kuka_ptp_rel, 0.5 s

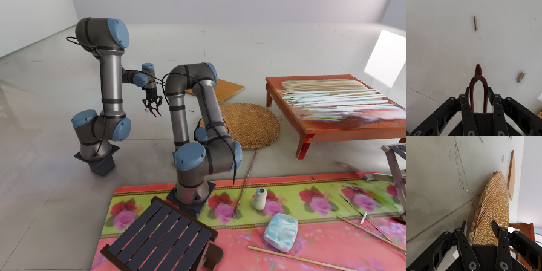R joints -48 -152 -143 69 63 -66, 505 -173 41, 77 11 -63, 62 9 78, 64. L joints -73 -112 -119 -41 90 -39, 518 312 113, -1 0 -100, 83 -56 -1, 47. Camera -538 -625 908, 71 37 -60, 46 -89 0

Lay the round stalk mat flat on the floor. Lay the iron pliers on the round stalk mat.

R: PTP_REL {A1 -2.45, A2 1.73, A3 3.43, A4 -4.31, A5 1.72, A6 -1.92}
R: GRIP(60.4)
L: GRIP(6.7)
